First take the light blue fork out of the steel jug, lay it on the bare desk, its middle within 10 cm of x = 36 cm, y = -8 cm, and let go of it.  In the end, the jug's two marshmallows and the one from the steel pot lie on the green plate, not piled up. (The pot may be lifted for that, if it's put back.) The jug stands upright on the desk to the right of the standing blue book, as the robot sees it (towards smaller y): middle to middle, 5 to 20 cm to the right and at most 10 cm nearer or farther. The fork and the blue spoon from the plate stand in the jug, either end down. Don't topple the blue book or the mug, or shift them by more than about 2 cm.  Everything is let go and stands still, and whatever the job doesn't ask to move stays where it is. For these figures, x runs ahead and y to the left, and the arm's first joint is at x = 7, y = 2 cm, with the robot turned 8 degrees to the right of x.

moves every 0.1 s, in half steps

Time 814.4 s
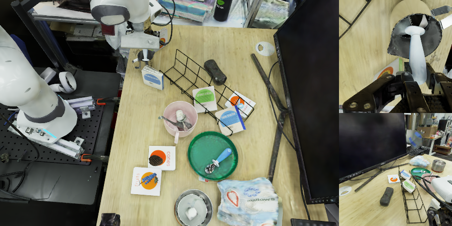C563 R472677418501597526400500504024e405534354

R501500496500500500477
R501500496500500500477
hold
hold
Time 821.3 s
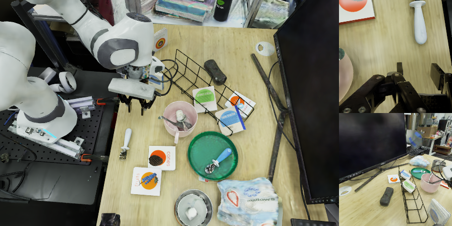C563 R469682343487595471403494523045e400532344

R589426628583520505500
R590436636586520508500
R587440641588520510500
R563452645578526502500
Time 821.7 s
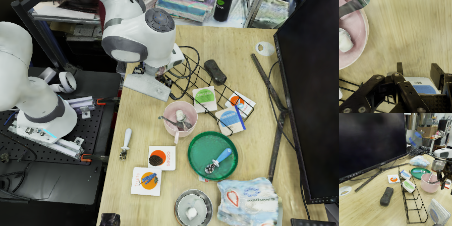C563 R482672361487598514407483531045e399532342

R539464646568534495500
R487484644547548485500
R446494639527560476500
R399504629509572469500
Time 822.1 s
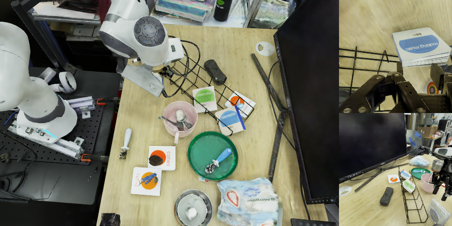C563 R485671381503592539416481551045e398532343

R365504620498580466500
R359500599492580466500
R367496582492576469500
R396498562495564474500e425518592
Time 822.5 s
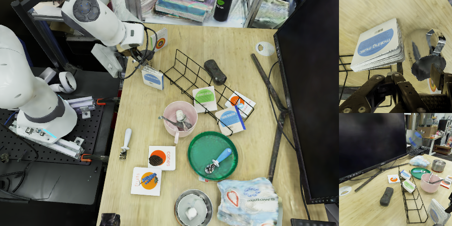C563 R469671396529590531436494577045e387532347

R414504553495554480500e424526608
R437508542497538486500e438524594
R454510536499528490500e454520579
R466510531499518493500e468516559
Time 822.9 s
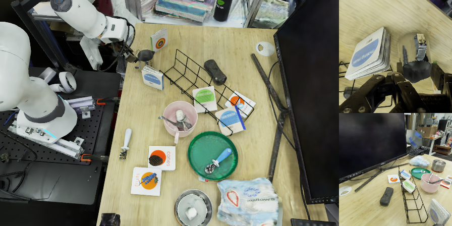C563 R461672399539589523450500587045e380534355

R480504525501510496500
R497498520
R504492516
R504492516
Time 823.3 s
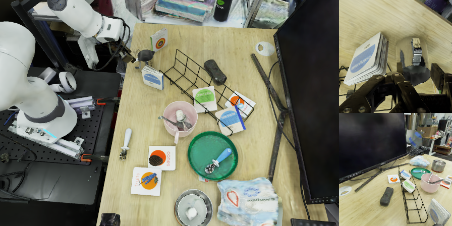C563 R459673399540589521453500588045e379535358

R500492517
R500492517
R501494516
R501494510
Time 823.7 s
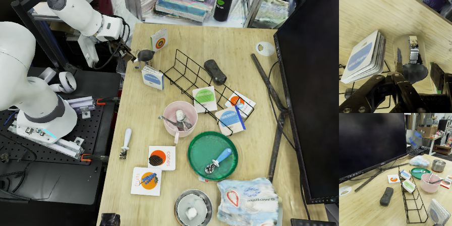C563 R459672401541588522453500588045e379535359

R500498506
hold
hold
hold
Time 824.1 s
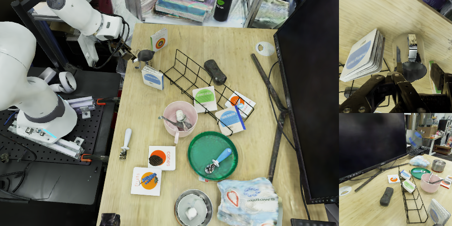C563 R459672402542588522453500588045e378535359

hold
hold
R503518494501500499500
R507534490503502494500
R507556490506502489500
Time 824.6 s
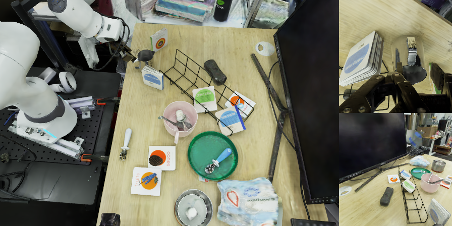C563 R459675402542588524454498589045e375537364

R510564487504500485500
R512562486503500480500
R516542485500500483500
R516532490499500484500
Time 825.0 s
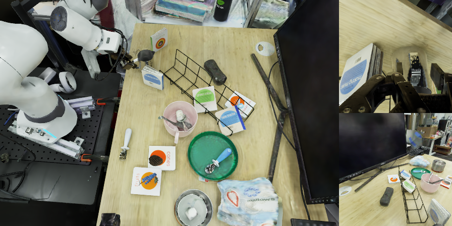C563 R459685401546585526454499589045e364546377

R513526499500500489500e414578555
R507526504503500492500e424574546
R506522506503502494500
R504520504503502494500
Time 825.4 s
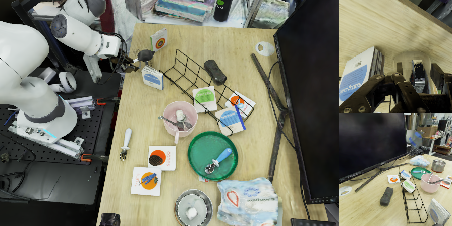C563 R460689401550583526452501588045e355555384

R504514507e446554522
R503514509e452552519
R501514510
R498516510
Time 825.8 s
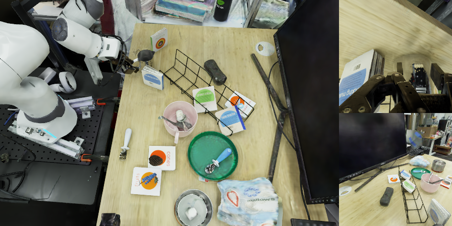C563 R460691401551582526452502588045e351560387

R498512510
R500506511504504501500e474528505
R500502511504504501500e479520504
R498502513506504503500
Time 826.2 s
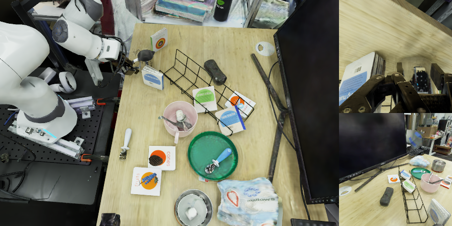C563 R460692400552582525453502588045e349563388

R497500514506502503500
R497500514506502503500
R496500510503502503460
R496500507501502501460
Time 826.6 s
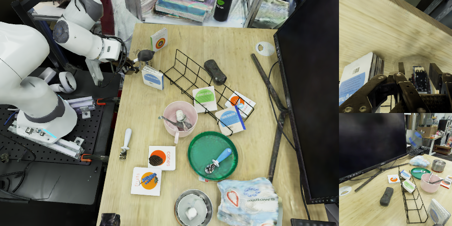C563 R460692401551582526454500589036e348564389

R496500507501500501460
R496498504500500500470
R497498503500500500480
R499498501500500500486
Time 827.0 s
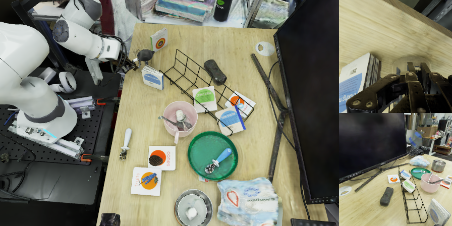C563 R460692402551582527454500589015e347565388

R499498499500500500486
R500498497500500500486
hold
hold
R501498496
R501498496
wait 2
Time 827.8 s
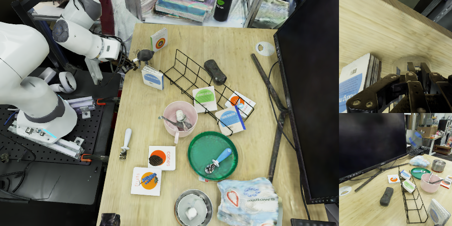C563 R460692402551582527454500589015e346565388

hold
hold
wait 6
R499492501
R499482501
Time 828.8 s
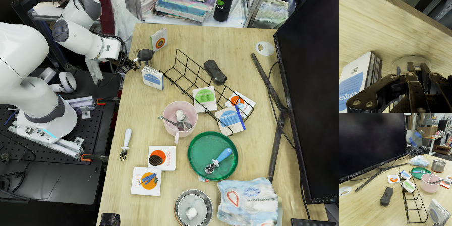C563 R460691402551582527454500589015e346564387

R499454501499506501490
R497432500499514501490e523430438
R496398499499530504490e561386405
R494374497501542507490
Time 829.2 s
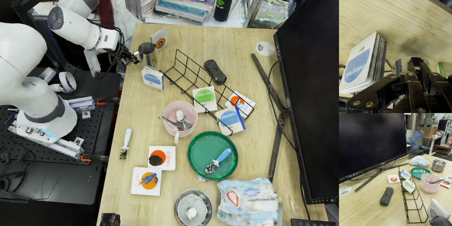C563 R463679402555580522460503591015e349556379

R510370490507548510490
R526382481511550514490
R561418457518542519490
R591446439520532520490
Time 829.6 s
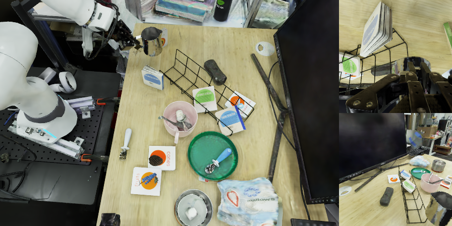C563 R469658400559579517480494598015e364539361

R621466424522522517490
R637470417524514513490
R650470419527508507490
R658468424528504506490e600482422
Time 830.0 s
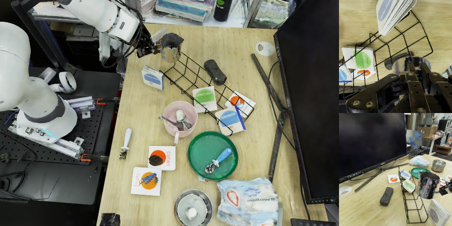C563 R488652388556580523488481597015e381533349

R662468420532508508490e586490436
R664470416535514510490e577494456
R643484411541532519490
R621496410539544526490
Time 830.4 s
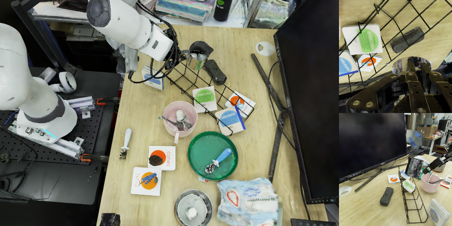C563 R511647375554577533497463593015e391532341

R595512411541560536490
R578524411542572543490
R568532406542580549490
R564536402545584552490
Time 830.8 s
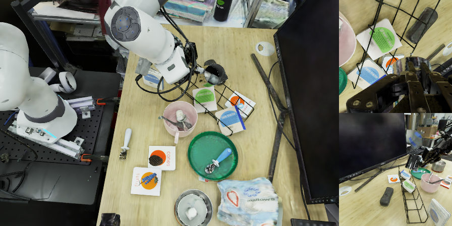C563 R521649362549581531536449578015e399532341

R564536399545586552490
R565536398546586553490
R566534396546586553490
R568536398545586554490
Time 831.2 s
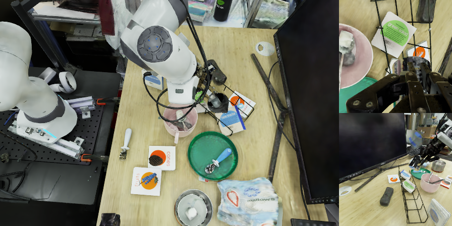C563 R528653347540586531576450542015e408533340

R568536398545586554490
R569538399545586554490
R569538399545586554490
R571538398545586554490
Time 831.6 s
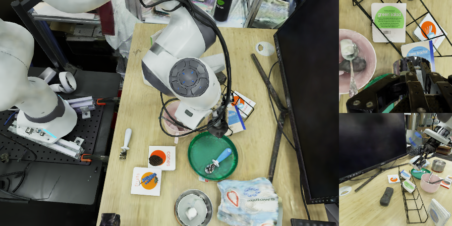C563 R536657332531588536595469495014e419537337

R568536406540580550490
R563534413538572547490
R552530436529556536490
R543524452524542527490
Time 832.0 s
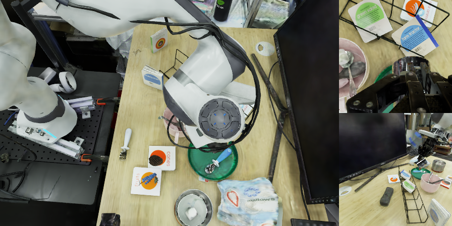C563 R542660320526588541591492460014e431542334

R530518474517526517490
R521510488511516511490
R516504496508510506490
R511502500507508504490
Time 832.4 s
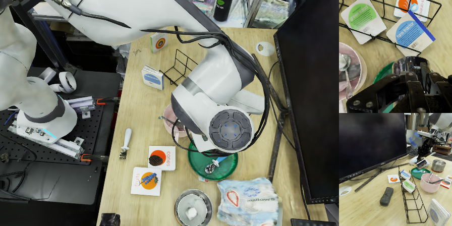C563 R545662318525588541588497453014e434545333

R508502500507506504490
R507502499507506504490
R506502497506504503490
R506502497
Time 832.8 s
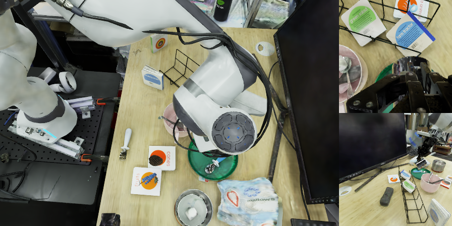C563 R545662318524587543587500452014e435545333

R504502499
R504500504
R503500506
R501498504
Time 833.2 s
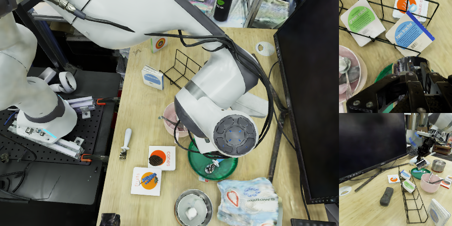C563 R546662318524587543587501451014e436546332

hold
hold
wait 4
R497502497509500494490
R496506493514500492490
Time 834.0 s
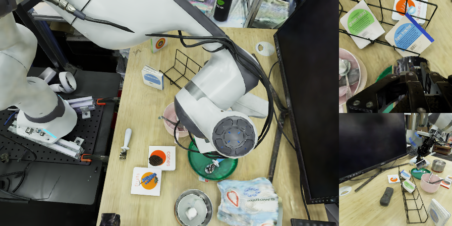C563 R546662318525586545587501450014e436546331

R492516483530498482490
R486526472541498474490
R483530466550504465490
R481528463554510461490
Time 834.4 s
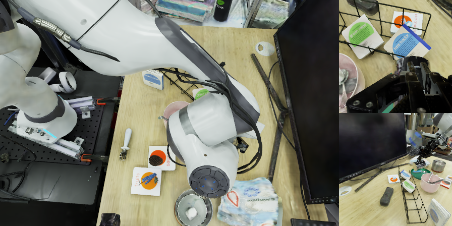C563 R545664315537569562585501448014e438548325

R481520469553520460490
R482514476549528458490
R482510481542538460490
R476510487536544462490
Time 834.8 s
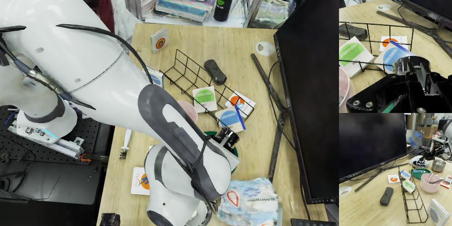C563 R544665309560540569575500434014e439552316

R470510493530548465490
R465510495526552466490
R460512497522554468490
R458512499519554471490
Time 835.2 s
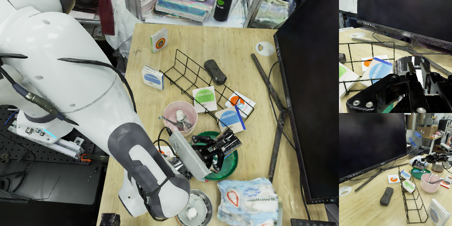C563 R542665307583516553554500416014e439553313

R456512501516546471490
R456512501515536472490
R459512501512524472490
R463514500510516473490
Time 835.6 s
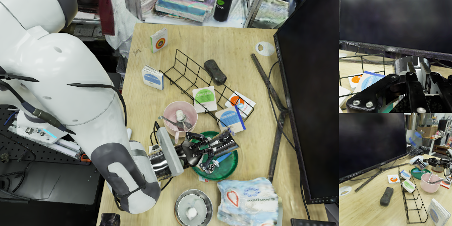C563 R538665306593497537537501407014e440555310

R470514498506510480490
R476516501504506485490
R483516505502502493490
R490514510
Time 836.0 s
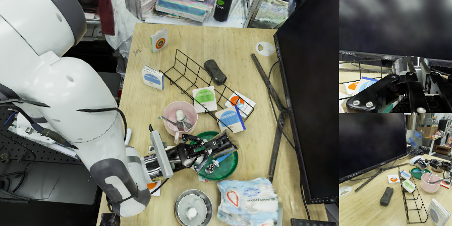C563 R535665305593487534534501406014e442559306

R494512511
R494510511
R494512511
R494512508
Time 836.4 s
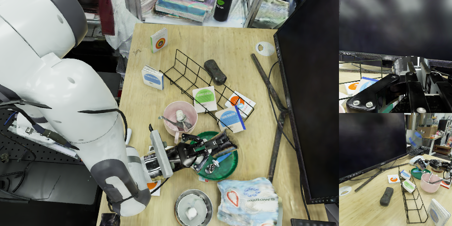C563 R535665305593487534534500406014e442560305

R493510507
R494508506
R496506504
R497504503
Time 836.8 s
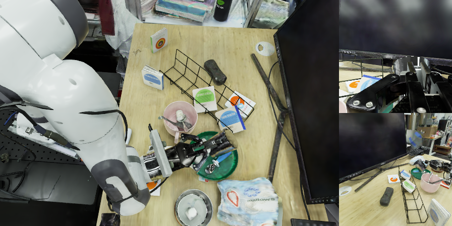C563 R535666306593487534534500406014e442560305

hold
hold
hold
hold
hold
